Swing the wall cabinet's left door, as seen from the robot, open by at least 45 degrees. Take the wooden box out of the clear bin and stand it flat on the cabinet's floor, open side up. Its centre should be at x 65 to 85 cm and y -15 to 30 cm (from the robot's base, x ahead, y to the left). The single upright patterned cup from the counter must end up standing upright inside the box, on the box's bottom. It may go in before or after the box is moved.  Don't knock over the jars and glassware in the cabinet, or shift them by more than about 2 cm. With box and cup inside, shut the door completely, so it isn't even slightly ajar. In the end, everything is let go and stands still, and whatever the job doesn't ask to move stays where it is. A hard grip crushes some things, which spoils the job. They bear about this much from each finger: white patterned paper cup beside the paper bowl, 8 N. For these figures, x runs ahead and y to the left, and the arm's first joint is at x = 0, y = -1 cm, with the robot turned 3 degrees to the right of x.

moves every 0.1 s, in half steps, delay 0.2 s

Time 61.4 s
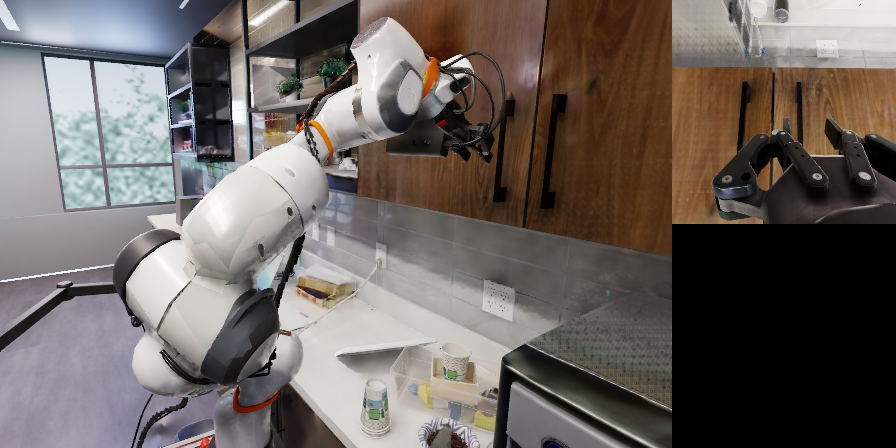C512 R572508451568557546445500583046e458547360

R586506550
R585498544498506497500
R582490536497508495500
R576484528497510495500
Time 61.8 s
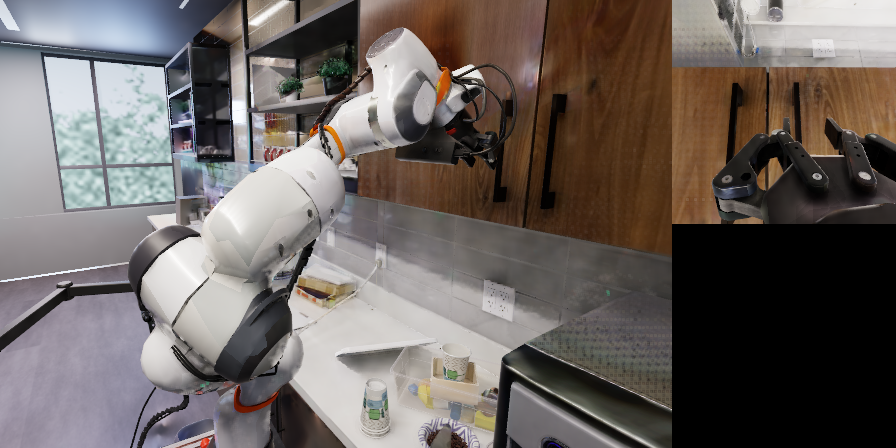C512 R579512458565558548442497582046e462546362

R565480518496510493500
R556480510496510493500
R542478501496510493500
R535478496496510493500
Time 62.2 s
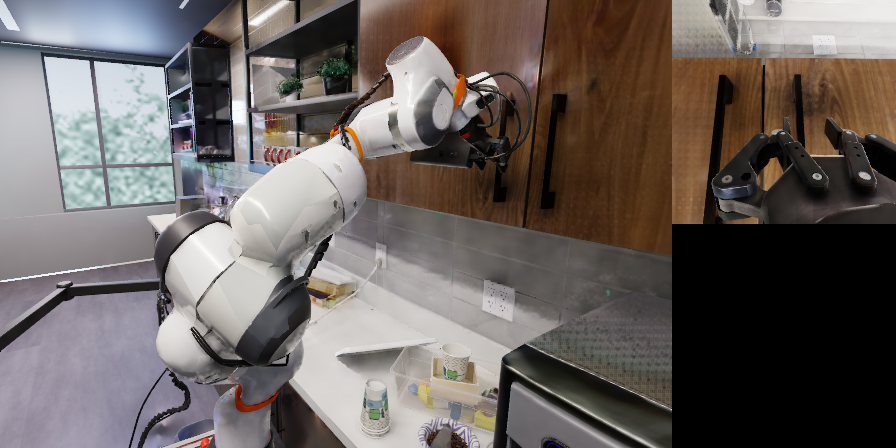C512 R585513462565558548442497582046e466543365

R528478493497510495460
R527478491497508495460
R526480492497508495460
R526482492497508495469
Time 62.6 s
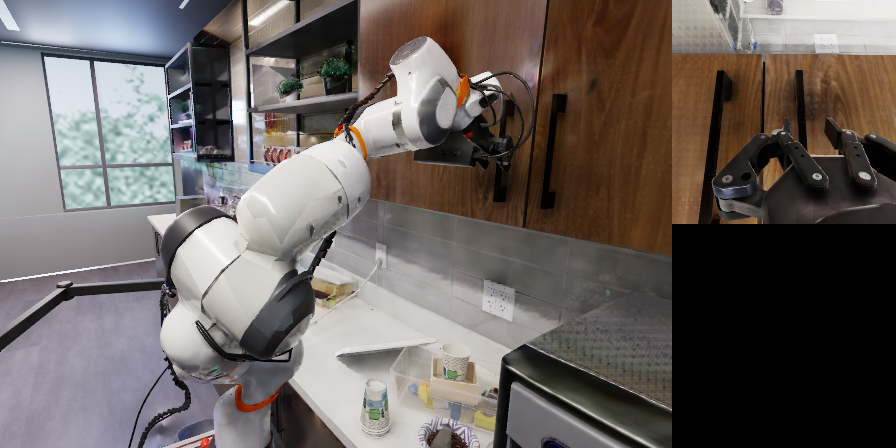C512 R586513463566558548443498582031e467542367

R520484498497506495484
R515486503500506496490
R515486503500506496490
R515486503500506496490
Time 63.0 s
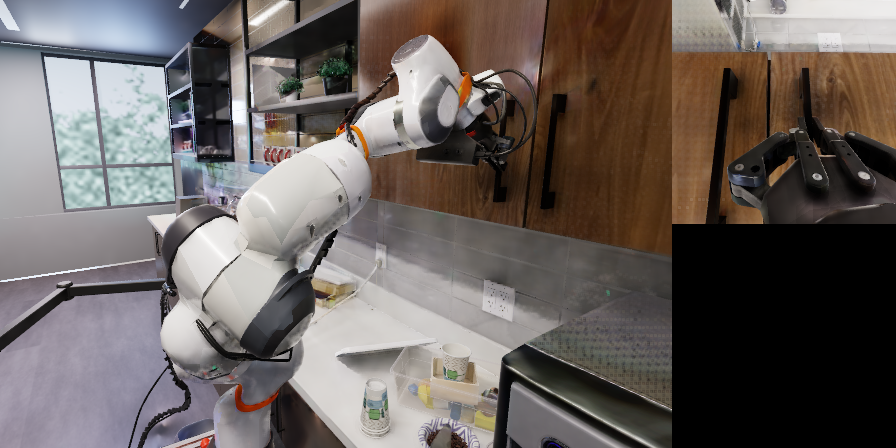C512 R588512461567558546444498583011e467542367

R515486503500506496490
R515486503500506496490
R515486503500506496490
R515486503500506496490
R510486501500506496490
R503486498500508496490
R477486483500512496490
R451486470500518496490
R447486468500518496490
R426486459500520496490
R414486454502518495490
R404486451504518495490
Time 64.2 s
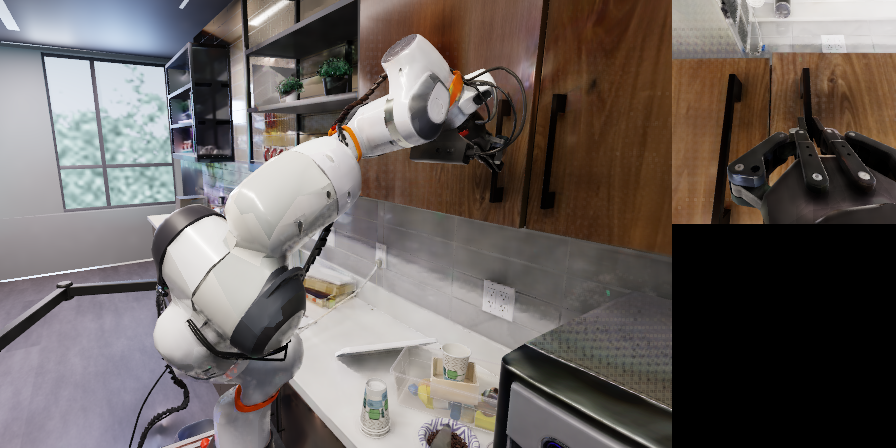C512 R583512459569559541449500586011e462542366

R394486450506518494490
R387486451506518494490
R387486454505518493490
R386486456505518493490
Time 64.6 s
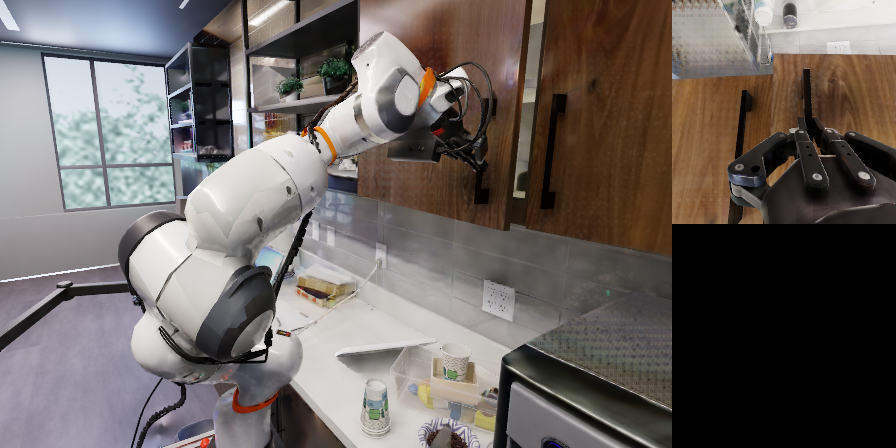C512 R571512453572561534457501590011e453543364

R388486460507516492490
R390486463507516492490
R390486468507516492490
R389486471507516492490
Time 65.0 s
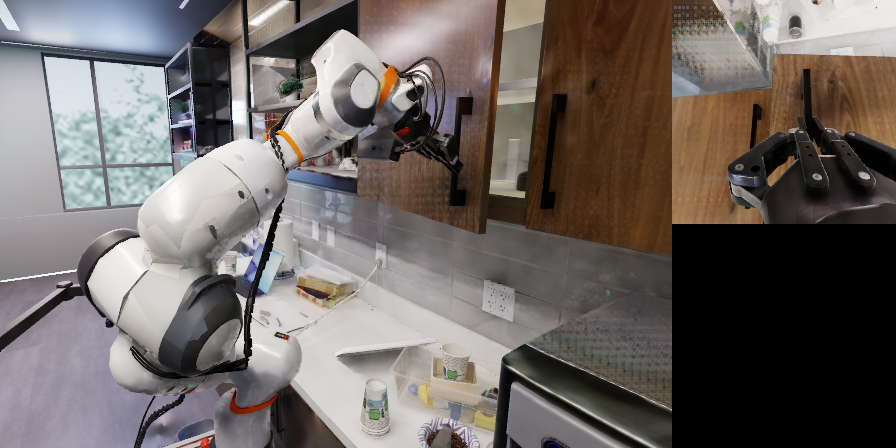C512 R557512448575561527465501594011e443547360

R390486472507516492490
R388486476505516493490
R387486479505516493490
R389486482505516493490
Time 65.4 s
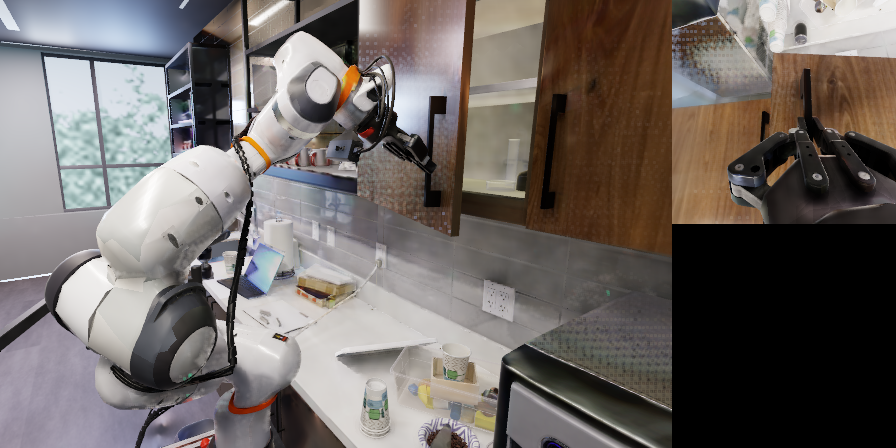C512 R542512444577560520474502596011e435551359

R388486485505516493490
R388486490505516493490
R391486490506514494490
R391486495506514494490
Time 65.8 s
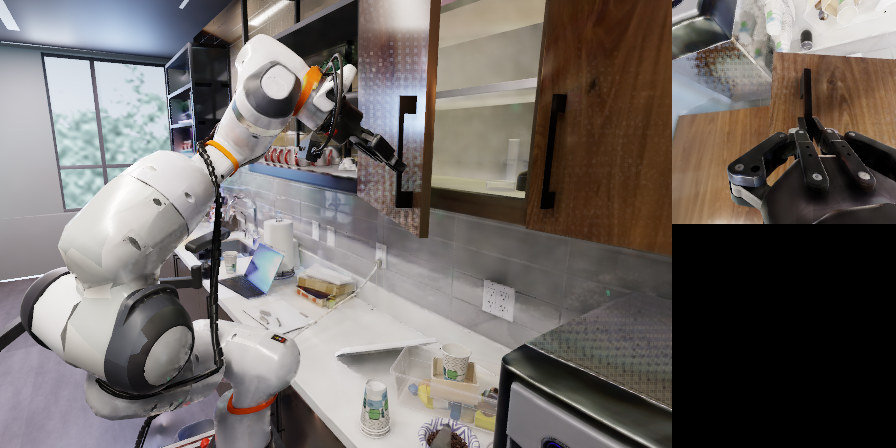C512 R527512442579560513482502598011e428554358

R392486496505514493490
R394486500505516493490
R394486503505516493490
R393486505506516494490
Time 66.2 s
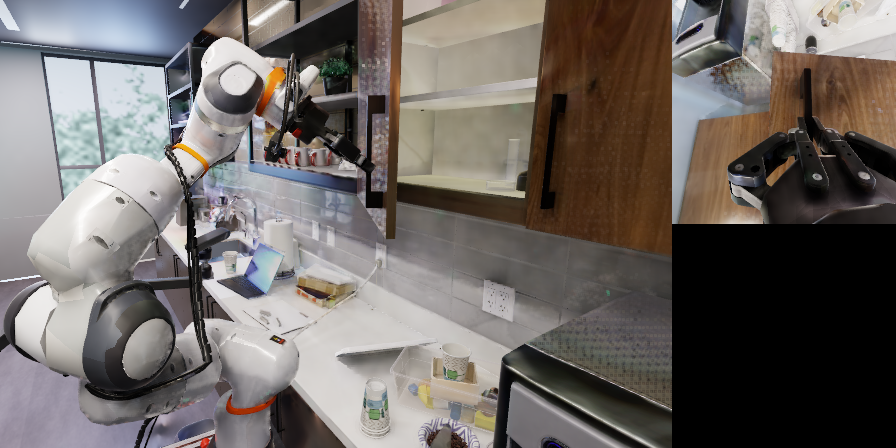C512 R512512442580559506491502600011e422556360

R397486508504516495490
R396488511505516497490
R398488514505516497490
R400488515503516498490
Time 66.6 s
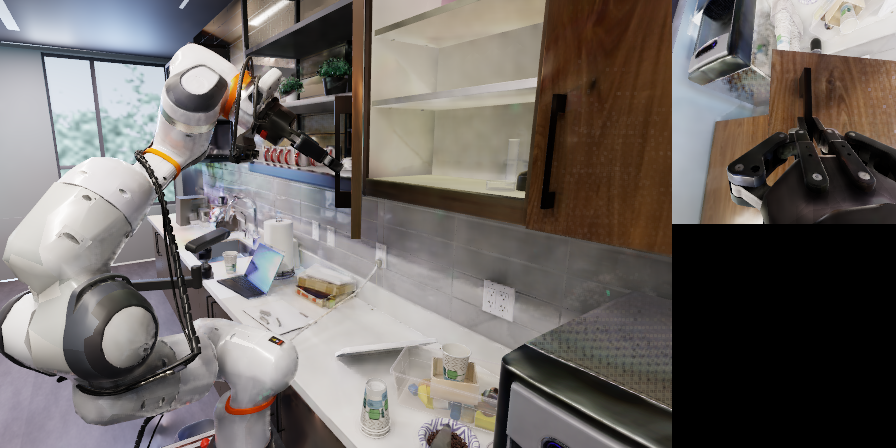C512 R497512443582558500499502600011e416557362

R402488518504518500490
R403488520503518501490
R406488521501520502490
R405488524502520503490
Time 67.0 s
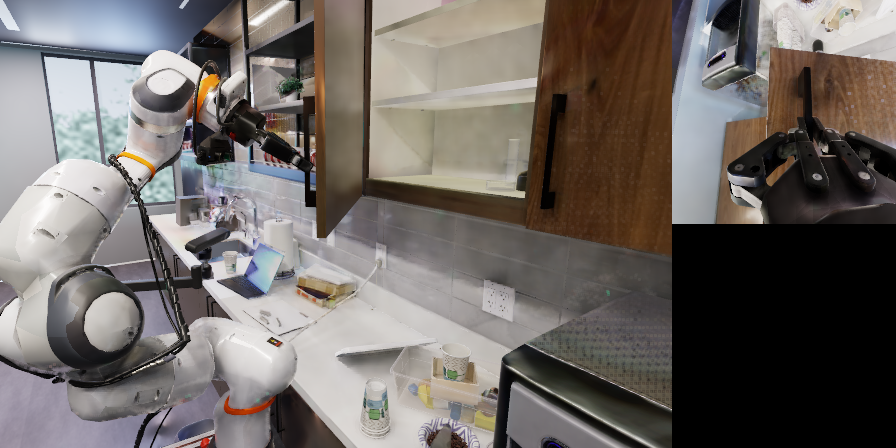C512 R482512446583556495505500600011e410557366

R407488527502522503490
R407488527502522503490
R408488532502522503490
R407488534502520503490
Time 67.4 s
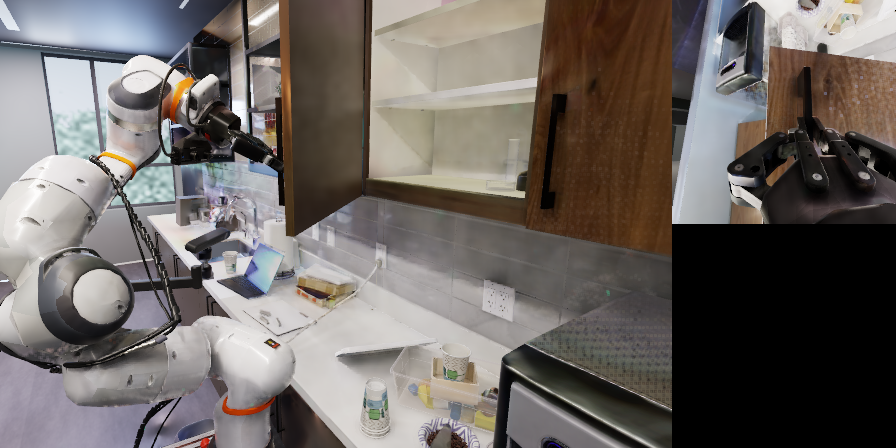C512 R468512450582556488514500599011e405554373

R408488536502520503490
R411488537502520503490
R419488536502518503490
R430488530502516503490
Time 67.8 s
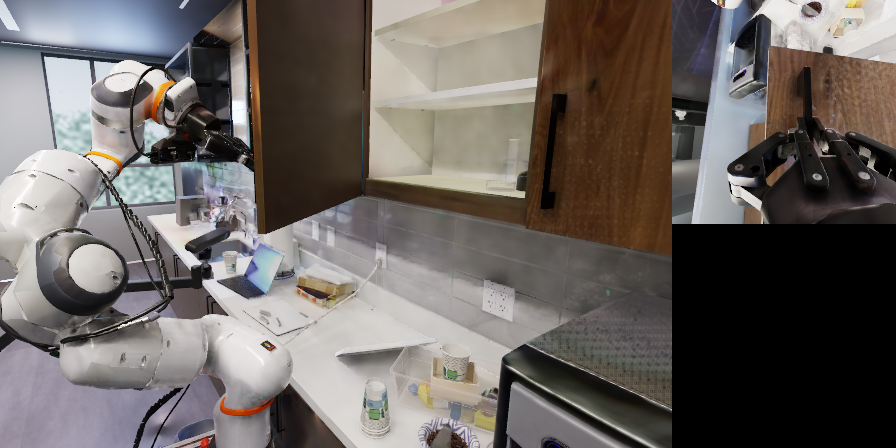C512 R455512456581556481522500597012e400551382

R441488526502514503490
R457488517503512505490
R466488512503510505490
R471488510503508505490
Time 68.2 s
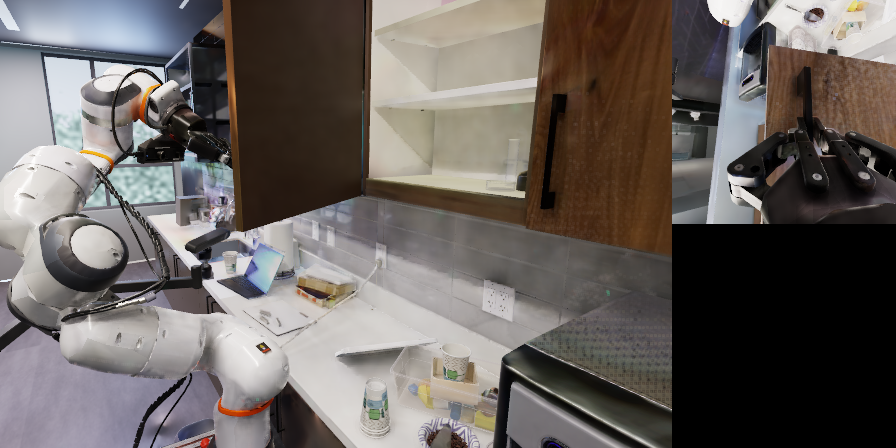C512 R445512461580555476528501596012e397548390

R474488508504508502490
R476488507504508502490
R478488506504508502490
R483488503504506502490
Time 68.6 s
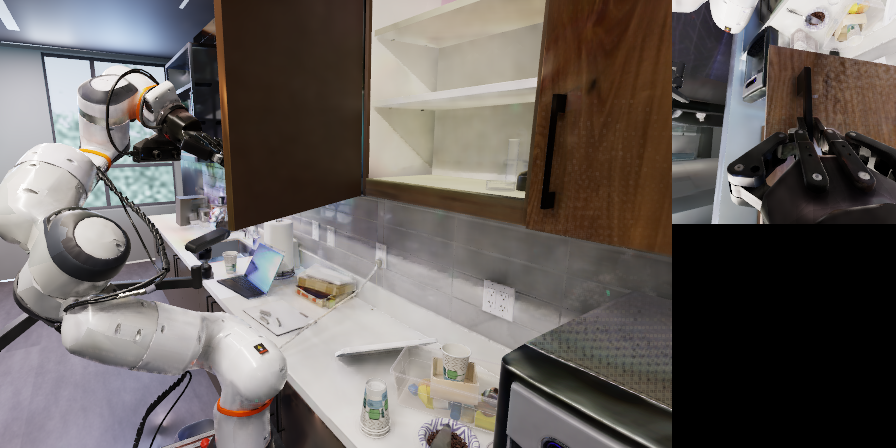C512 R442512463579556474531501595012e396547394

R482488501504506502490
R480488502504506502490
R482488501504506502490
R486488499504506502490
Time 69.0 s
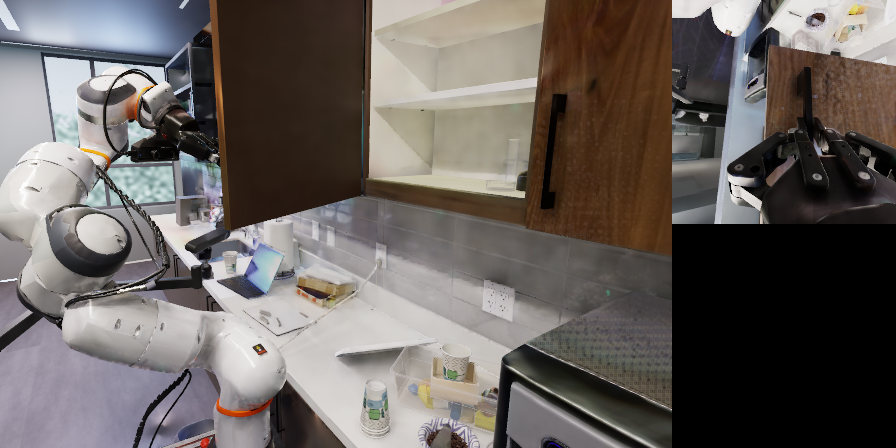C512 R440512464578556473532501595012e395546396

R491488496504504502490
R493488495504504502490
R494488494504504502490
R494488494504504502490
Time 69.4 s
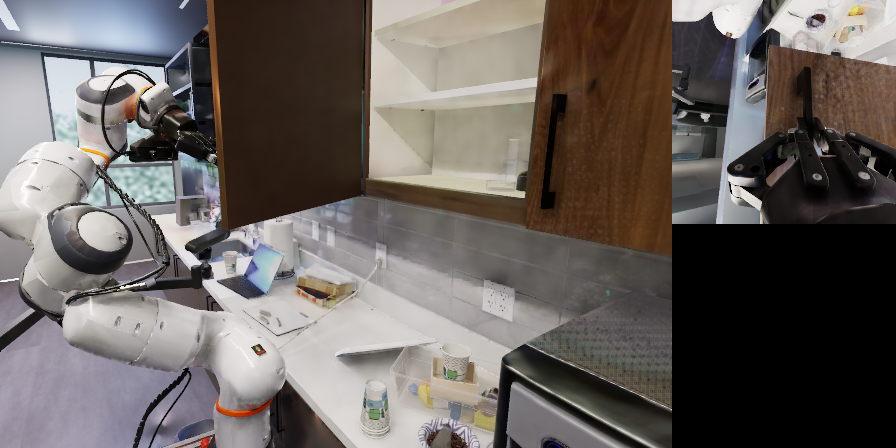C512 R439512465578556472533501595012e395546397

R494488494504504502490
R494488494504504502490
R494488494504504502490
R494488494504504502534
R494488494504504502534
R494488494504504502534
R500492496502504503525
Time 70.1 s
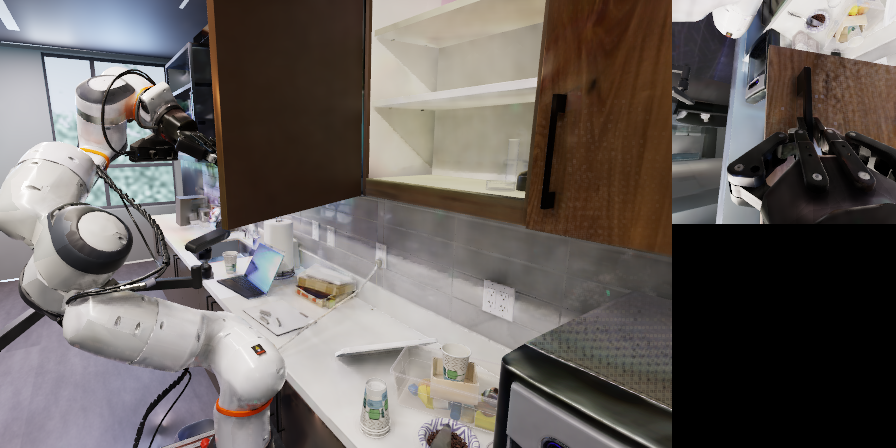C512 R438512465578556473532501595020e395546397

R507498501499504503514
R514504504
R513506507
R509506504
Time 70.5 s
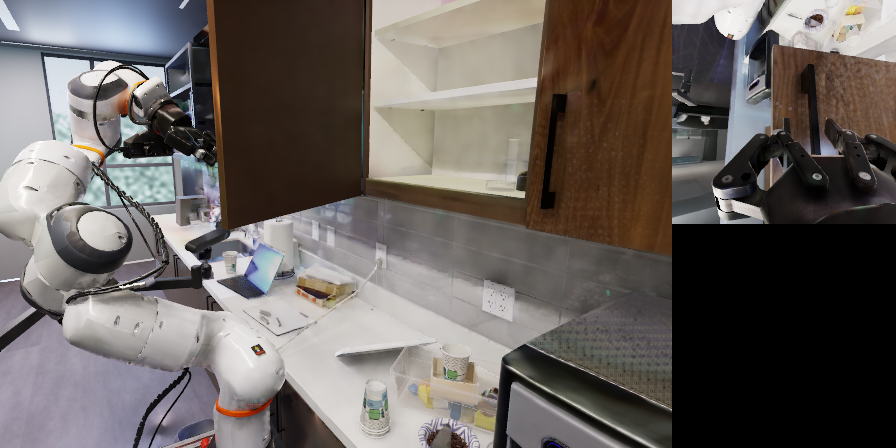C512 R437510464578556473534499594046e395546398

R503506501
R499506498
R496504498
R496504498
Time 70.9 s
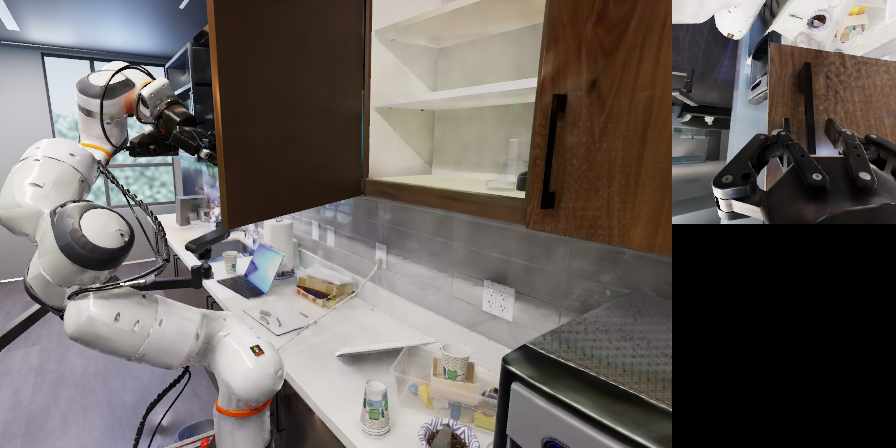C512 R439510465577557471535500594046e395545399

R496504498
R493502499
R488500502
R476496511
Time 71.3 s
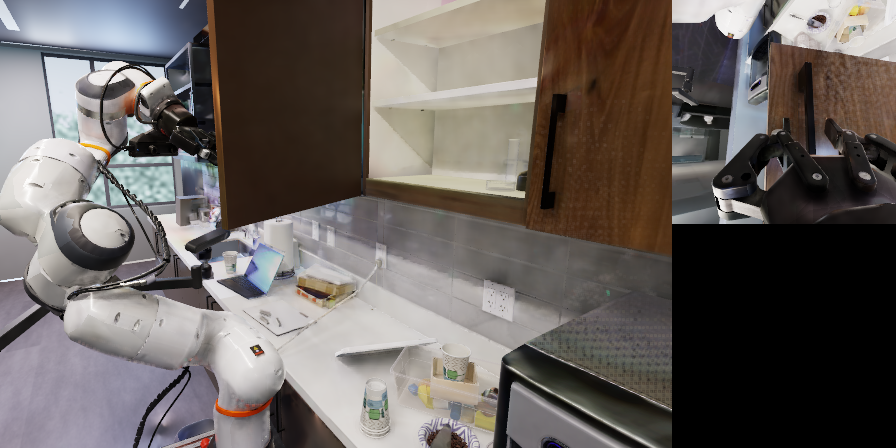C512 R438510465577557472534501594046e395545399

R462490519
R438486512501488497500
R419482507502478496500
R434484505501480497500
